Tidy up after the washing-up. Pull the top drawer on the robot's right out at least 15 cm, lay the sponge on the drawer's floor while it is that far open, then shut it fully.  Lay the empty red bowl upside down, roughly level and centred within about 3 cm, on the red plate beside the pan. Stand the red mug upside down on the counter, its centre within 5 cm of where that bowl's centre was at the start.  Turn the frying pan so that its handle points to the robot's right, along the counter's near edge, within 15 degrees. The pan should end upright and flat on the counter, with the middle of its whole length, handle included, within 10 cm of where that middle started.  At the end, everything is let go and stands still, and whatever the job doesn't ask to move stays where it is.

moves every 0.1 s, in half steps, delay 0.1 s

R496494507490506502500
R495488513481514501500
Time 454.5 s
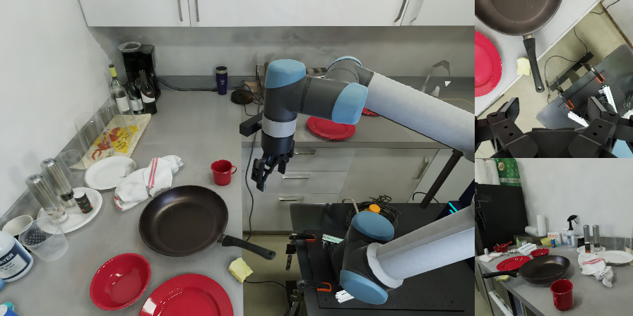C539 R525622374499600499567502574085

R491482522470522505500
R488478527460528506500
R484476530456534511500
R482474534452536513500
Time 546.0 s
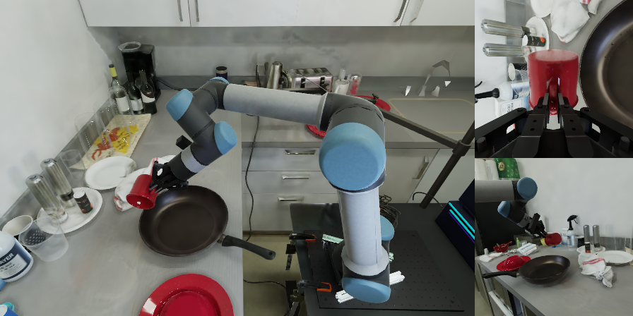C539 R435647387426567506567573515009

R405598389599480484491
R416590376598480486491
R428580362597482488491
R444572353594484489491
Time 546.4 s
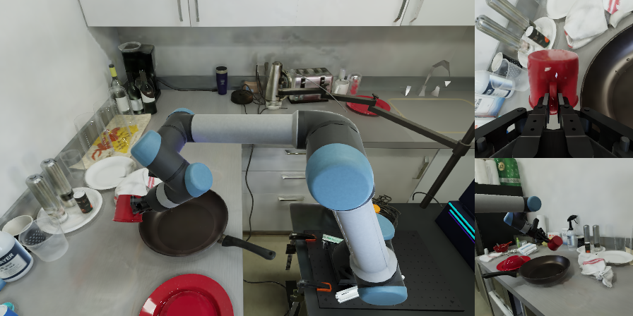C539 R424659374428564527568555548009

R460562345590486489491
R475554342584488490491
R491548341579490492491
R504542346574492494491
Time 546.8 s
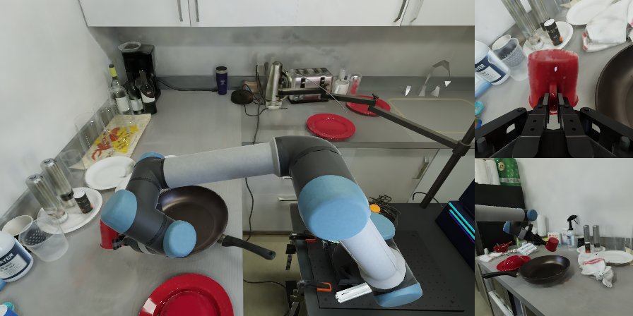C539 R419666356429554545566530568009

R515534356566494494491
R522528369557496494491
R526524387548498496491
R524518407538500497491
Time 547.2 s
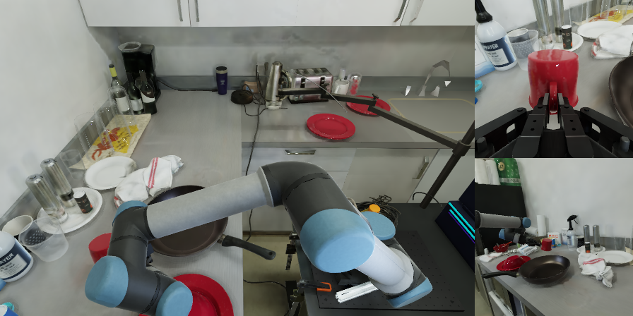C539 R420671339429542556565509575009

R519512433528500499491
R513508457516500499491
R509504475510500498491
R505502487
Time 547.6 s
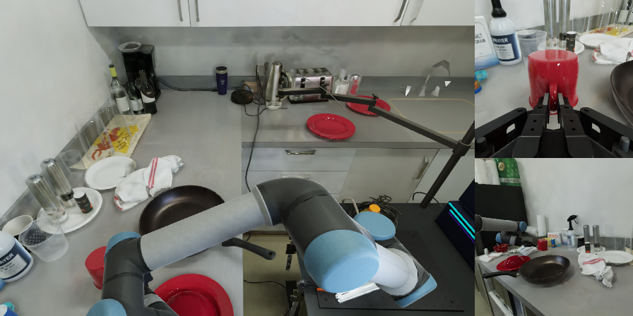C539 R422672331429536560565501576009

R504500493
hold
hold
hold
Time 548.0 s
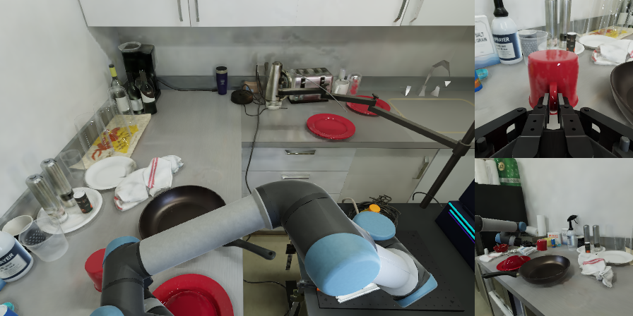C539 R423672330429536561565500576009

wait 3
R499512502
R499524502
R499536502
R499546502
R499540502
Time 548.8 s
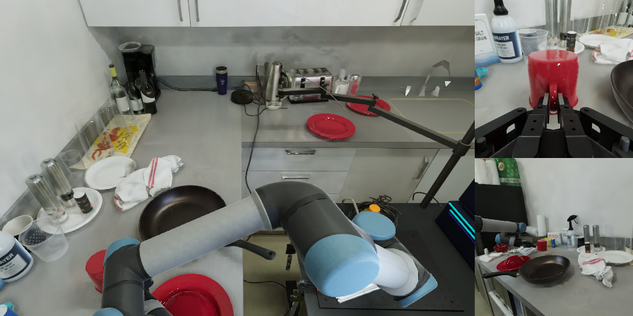C539 R423674330429536561565500576009

R499544502
R501544503
R501548503
R501552503
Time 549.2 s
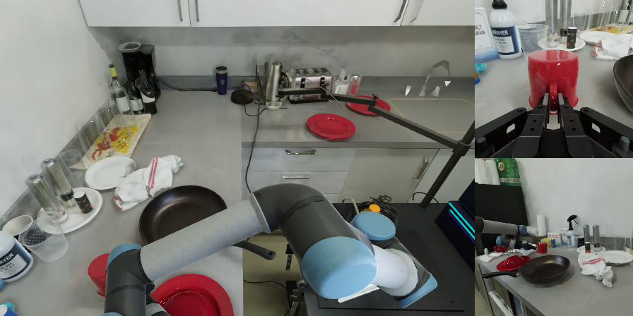C539 R423679330429536561565500576009

R501544503
R501542503
R501542503
R504538500
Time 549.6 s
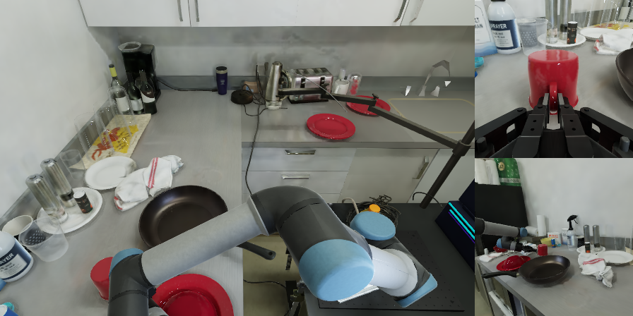C539 R423684330429536561565500576009

R506536497
R510532494
R512530490
R511522492
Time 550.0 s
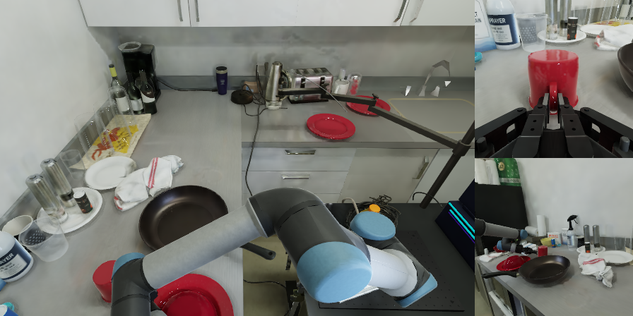C539 R423688330429536561565500576009

R509518496
R506514497500500500527
R505512498500500500527
R503510499500500500527
